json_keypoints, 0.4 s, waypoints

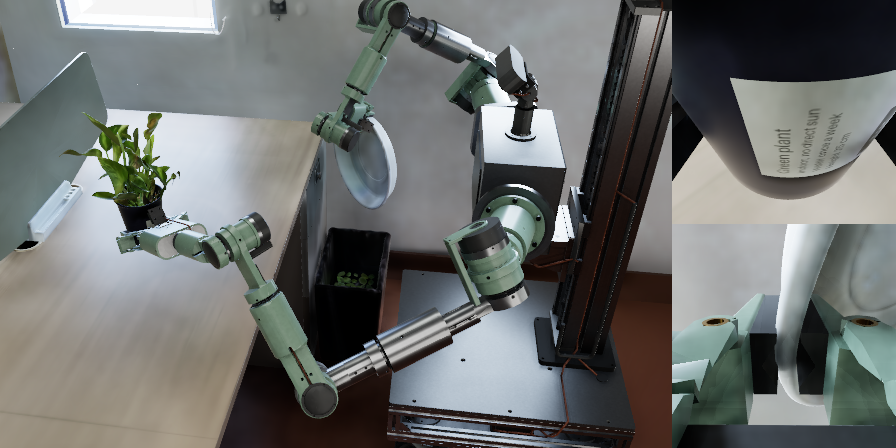R 323 -353 107, -26 -90 -36, 41 24 -88, 7. L 702 345 172, 66 -65 -37, -70 -71 0, 71. Camera 157 1492 1012, 11 -82 -56, -99 -14 0
{"right": {"points": [353.5, -245.4, 150.0, 317.4, -356.3, 118.7, 328.5, -349.8, 94.7]}, "left": {"points": [622.8, 423.1, 216.0, 669.8, 312.2, 171.6, 734.0, 377.0, 171.4]}}

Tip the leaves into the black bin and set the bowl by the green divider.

{"right": {"points": [301.7, -267.3, 252.6, 279.2, -369.4, 192.9, 290.7, -361.6, 178.6]}, "left": {"points": [622.2, 420.3, 213.8, 683.8, 323.7, 170.0, 719.0, 359.1, 170.1]}}
